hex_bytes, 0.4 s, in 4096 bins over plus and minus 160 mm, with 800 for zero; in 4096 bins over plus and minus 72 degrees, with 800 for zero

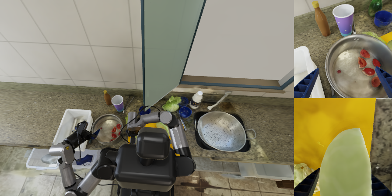R -94 1257 424, 0 100 -5, -100 1 4, 73. L -394 1059 422, 36 56 75, 89 3 -45, 102. Camera 1296, 1 84 54, 100 -1 0

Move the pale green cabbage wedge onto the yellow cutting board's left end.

80A7F777880480080040B800800800800800800000
